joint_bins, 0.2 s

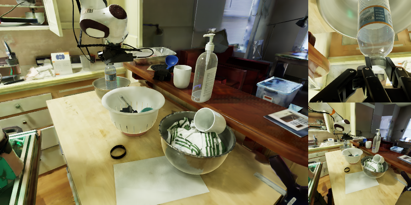R joints 35 1 -9 -129 59 135 -104, 479 360 232, 1 68 -74, -100 2 0, 28. Camera 278 -590 494, 40 79 -47, 90 -43 4

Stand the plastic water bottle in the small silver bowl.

128 135 130 128 136 132 120 1
